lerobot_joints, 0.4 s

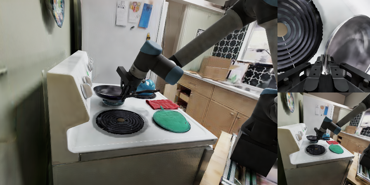R joints -156 -59 107 -163 -104 298, 584 343 77, 48 -6 -88, 87 -10 48, 7. Camera 134 823 323, 57 -76 -31, -76 -63 14
{"j1.pos": -155.8, "j2.pos": -59.3, "j3.pos": 107.0, "j4.pos": -163.0, "j5.pos": -104.3, "j6.pos": 297.7, "grip.pos": 8}

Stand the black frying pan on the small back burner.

{"j1.pos": -163.8, "j2.pos": -51.5, "j3.pos": 92.0, "j4.pos": -155.9, "j5.pos": -104.5, "j6.pos": 297.6, "grip.pos": 0}
